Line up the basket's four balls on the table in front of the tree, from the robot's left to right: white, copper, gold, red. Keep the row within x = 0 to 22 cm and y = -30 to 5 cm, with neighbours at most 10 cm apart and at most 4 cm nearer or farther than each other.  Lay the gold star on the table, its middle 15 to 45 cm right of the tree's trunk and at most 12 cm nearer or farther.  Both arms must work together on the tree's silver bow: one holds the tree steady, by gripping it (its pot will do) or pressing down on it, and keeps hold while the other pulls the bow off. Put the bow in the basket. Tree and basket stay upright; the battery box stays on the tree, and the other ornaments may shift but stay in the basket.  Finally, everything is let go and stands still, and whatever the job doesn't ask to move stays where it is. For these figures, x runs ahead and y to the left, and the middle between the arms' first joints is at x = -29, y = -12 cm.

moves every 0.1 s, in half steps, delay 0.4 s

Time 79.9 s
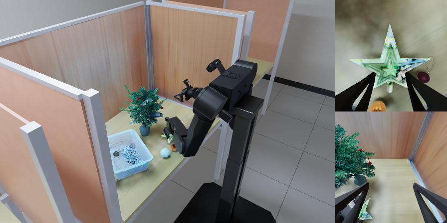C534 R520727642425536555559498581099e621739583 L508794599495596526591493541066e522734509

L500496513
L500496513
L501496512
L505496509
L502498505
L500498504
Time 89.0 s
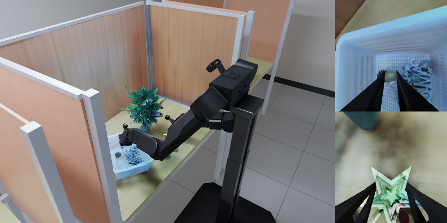C534 R510787612459589522548501588067e603739588 L429776564453582534586533539025e488716481

R486500615502500501490 L659406510516508512490
R486510601 L646436522509510504490
R483514589 L627466535500506500490
R482518580500502500490 L635478552498506495490
R488528563 L631500564494508489490
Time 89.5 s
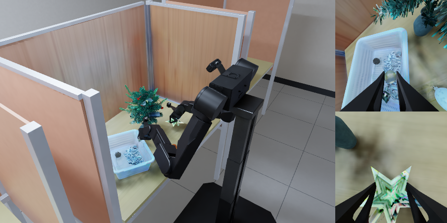C534 R508783640455587521543501590067e604732607 L464758558445572543583539541025e505726464

R493534552 L618514564491506487490e561538573
R496536527 L595532566486502487490e560532583
R497534512 L587554569482502483490
R491524500 L563562565485502491490
R490516498 L541562563490500498490
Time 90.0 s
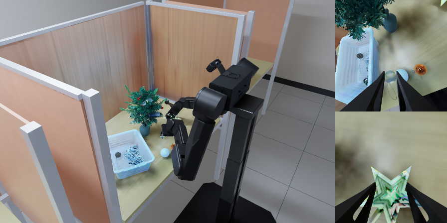C534 R504789657454586521543501590067e596726617 L497760568452580536586537534025e520734473

R483502494 L525562556
R478494490 L517560554
R476490489 L500558538
R476488489 L491554529
R478488490 L477546516
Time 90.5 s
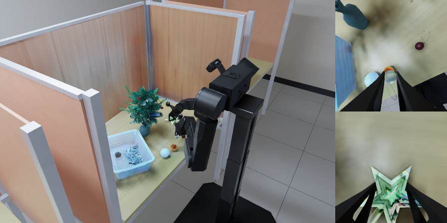C534 R507797661457588522545500589067e593725619 L519776584463588528591529529025e533740491

R482490492 L472536509
R488492497 L465524508502498505490
R494494499 L465516508502498505490
R496494500 L464504510502498505490e468494512
R500500500 L500500500500500500490
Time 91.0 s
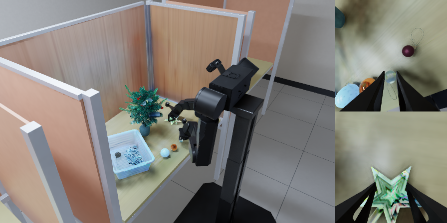C534 R505796659456587521545501590067e592725618 L524792589463589527591529528025e538740498

L500500500500500500490
L491496500
L486498498
L486498498
L486498498
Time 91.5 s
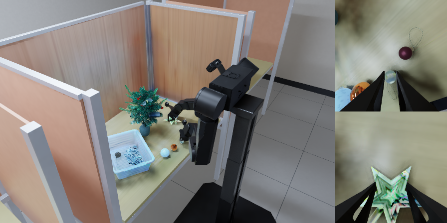C534 R505796659455587521544501590067e592725618 L525793591464589528591528530025e538740500

L475484497
L462472496501498503490
L447476500502498510490
L433482506507496514490
L437500502503498512490
L444508498501498512490e455492506
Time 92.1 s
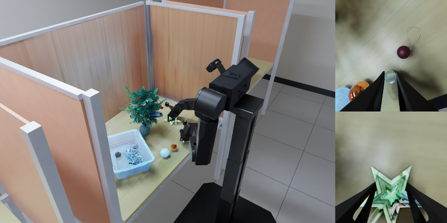C534 R505796659455587521544501590067e592725618 L527793590466590527592526529025e538740500

L453504498500496509490e461492504
L458498496498500510490
L463498494498500508490
L462498496498500508490
L463498494498498508490
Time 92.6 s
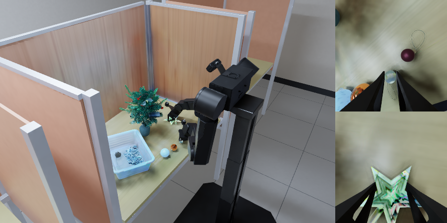C534 R505796659455587521544501590067e592725618 L523793591463588529591527531025e536739500

L462496496499500506490
L469498495
L479496497
L494496499
hold
hold
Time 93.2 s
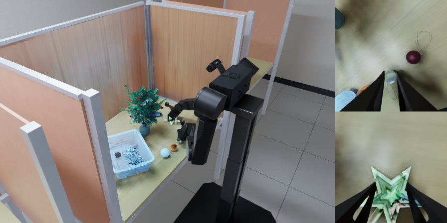C534 R505796659455587521544501590067e592725618 L519793591461587529590530530025e533739501

hold
hold
hold
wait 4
R500500500498500499534 L496498500
R500500500498500499534 L487498499502498501490
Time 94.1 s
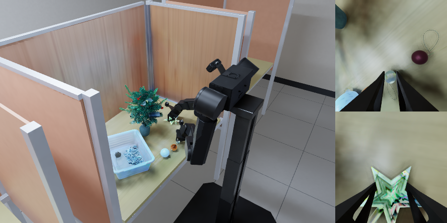C534 R505796659455587521544501590067e592725618 L518793590461587528590531530025e532739500

R504466500500500500527 L487498499501498503514
R508432497501498503507 L494498499500498500511
R508388488504482524500 L511466496500500500508
R524372487504472535500 L525432494e493500486
R536370475508470535480 L519386498508502502500e483498479
R526370455507470536480 L514362498508504502500
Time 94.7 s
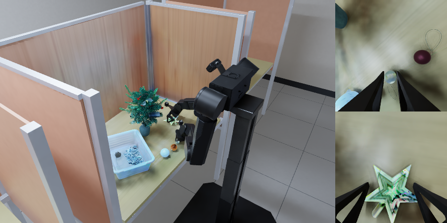C534 R504790657456588519542501591099e597725618 L517794590460587528590531530036e531738499

R508370431505466537470 L480348500519496502518
R507372433506466538481 L460350506528492502518
R507372442507468536483 L438354504539482503532
R510376445506468534493 L428358504547472504523e510504489
R502384444504470533500 L428366504547470502534e522506499
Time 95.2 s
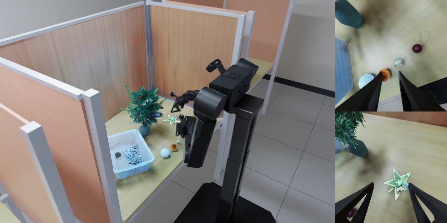C534 R508761644428570503512508599068e616725619 L518771585461588526589530533044e527738495

R500394449505474531500 L429370505548468501524
R494416455504480524500 L439378511547472498515
R487432465503486517500 L432374517548472501500
R480454477502492510500 L422378521547472502500
R472466485504496506500 L425388523544474501500
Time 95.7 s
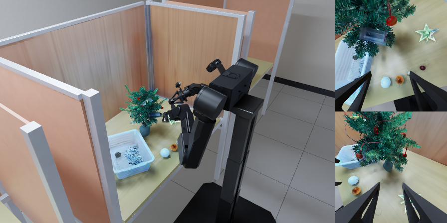C534 R507732627413545481480504598050e623723621 L498739583449575543578519560097e523737494

R479480488 L438420524525486498500
R488488488 L443440528509496500500
R495492497e493506492 L452470526
R495490497 L464500525
R494488499 L486516516
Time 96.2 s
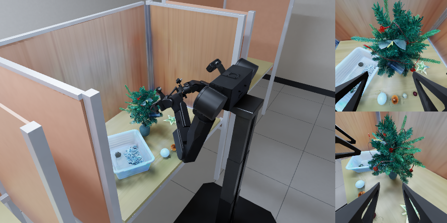C534 R504724622411539476474500596050e622722622 L479713586438558553563496578099e520735501

R497488507 L496512509
R497488505 L501500507
R496492503 L499500506
R497494501 L501500507
L502500505
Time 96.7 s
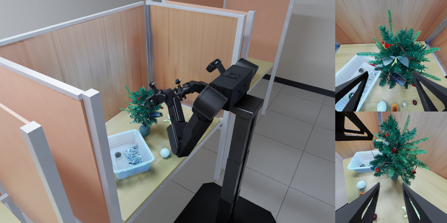C534 R504724621412540475473500596050e620723621 L472710590437557553562496578099e514732506

L503500504
hold
hold
hold
R473510487500504500500
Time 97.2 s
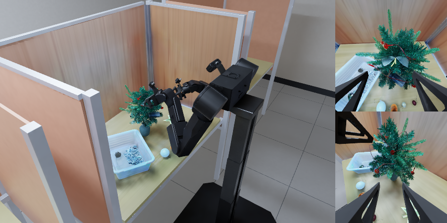C534 R504723621411539475473500596050e618724620 L472710590438557553562495578099e515732506

R447522477500508500500
R435526465495504502500
R439540469495500497500
R458540487496500494500
R471532491498500495500
R486526496500500496460
R494522493498498495460
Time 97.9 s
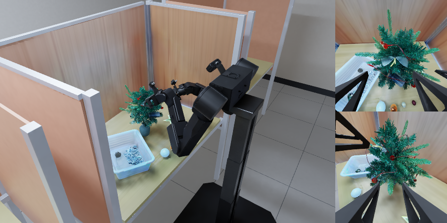C534 R493725618409536480478499597050e611727617 L472710591438557553562495578099e515732507

R498518495498498495465
R500516496500498496486
R502518501500500496493
R502518501500500496493
R502518501500500496493
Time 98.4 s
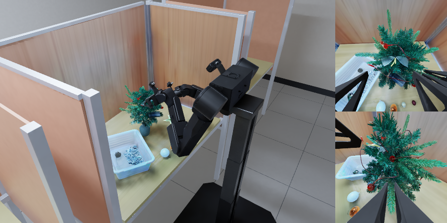C534 R489726616409537479477499597009e607728616 L472710591438557553562495578099e515732507

R502516501
R502516501
R502516501
R502516501
R502514501
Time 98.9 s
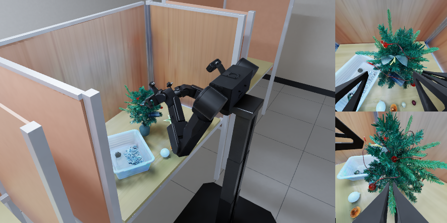C534 R488726616409536479477500597008e606728616 L472710591438557553562495578099e515732507

R504514502
R504512502
R502512501
R501510503
R501512503
R502512501
R502512501
R504512502
R502510501
R502510501
R502510501
R502510501
R501510503
R502510501 L486512520501504498500
R502510501 L473524538501508498500
R502510501 L463532538
R502510501 L461526531
R502510501 L475520521e471486502
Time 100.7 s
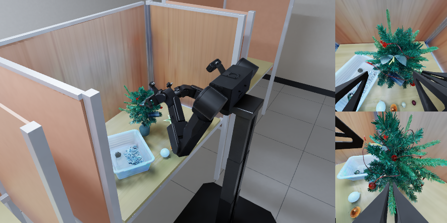C534 R488727616409537478477500597008e606728616 L472711592439557555563494577099e514732507

R502510501 L484512515e470486499
R502510501 L487502514497504505500
R502508501 L486508511
R502508501 L488510503
R503508499 L490510498
